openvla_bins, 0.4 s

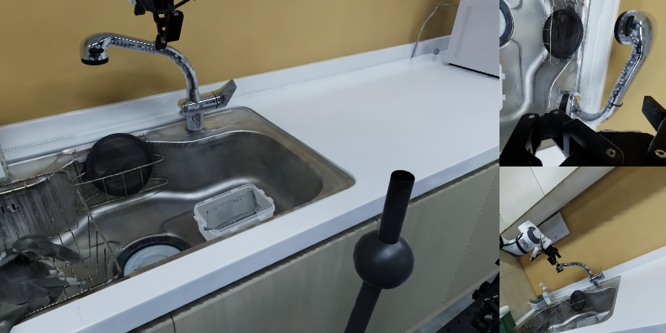R -201 -271 781, -37 47 80, -53 -82 24, 88. Camera 759, 0 -85 -53

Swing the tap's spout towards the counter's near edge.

106 141 171 131 130 133 252
